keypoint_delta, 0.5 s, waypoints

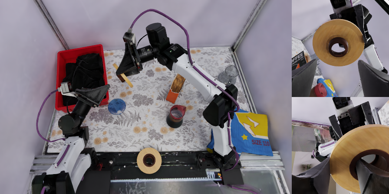R -112 522 392, -95 14 -28, 4 94 35, 43. L -177 575 361, 51 -41 75, 18 -81 -56, 71. Camera 892, -2 88 48, 100 2 0

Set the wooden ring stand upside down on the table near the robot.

R490503502504535509499455480 L500500500499503502501496497
